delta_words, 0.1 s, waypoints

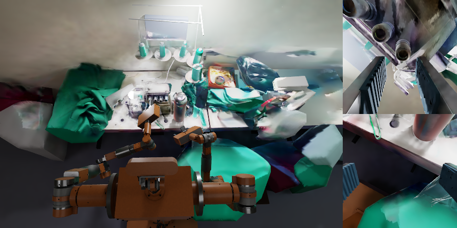R 87 1202 545, -28 82 50, 87 0 49, 87. L -124 1116 714, -2 24 97, -68 71 -18, 29. Camera 1336, 1 87 50, 100 -2 0

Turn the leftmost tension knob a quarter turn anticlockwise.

R right 0 tipaway 0 open 1 L left 2 down 2 away 2 tipaway 0 open 1
